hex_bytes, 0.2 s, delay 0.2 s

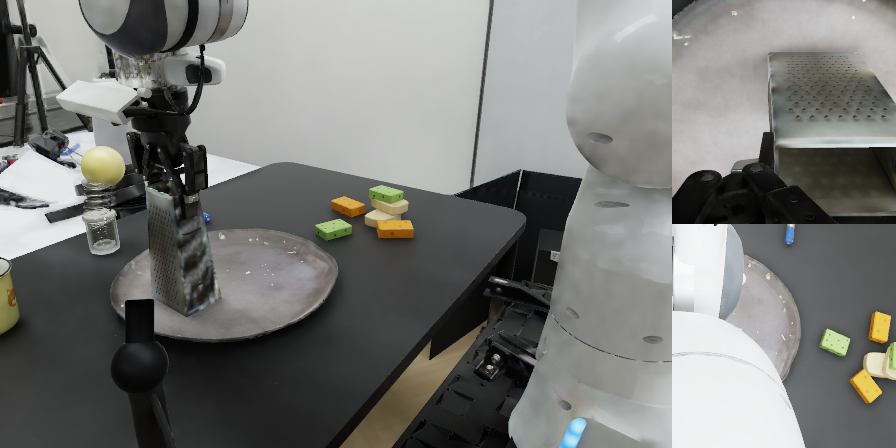R -225 273 685, 0 100 1, -78 0 63, 69. Camera 427, 0 40 92, 100 -1 0

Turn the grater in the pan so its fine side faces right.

7E07FF7B980080E59BAAB
